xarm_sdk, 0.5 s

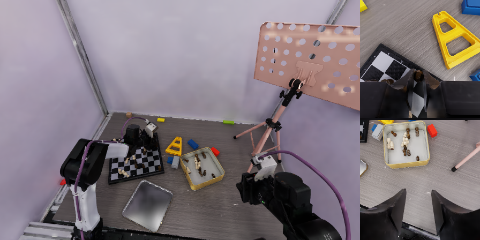R 183 -239 266, 80 29 -52, 34 -94 0, 45. L 485 152 55, 69 -58 -44, -64 -77 1, 15. Camera -89 -22 828, 71 5 -71, 9 -100 3
right.set_servo_cartesian([183.0, -239.1, 266.4, -179.8, -58.5, 19.9])
right.set_gripper_position(440)
left.set_servo_cartesian([484.9, 152.5, 55.4, 178.2, -63.8, -38.1])
left.set_gripper_position(147)

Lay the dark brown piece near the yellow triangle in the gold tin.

right.set_servo_cartesian([182.8, -239.2, 266.3, -179.9, -58.4, 19.9])
right.set_gripper_position(446)
left.set_servo_cartesian([480.1, 120.1, 132.3, 168.9, -60.8, -28.7])
left.set_gripper_position(0)
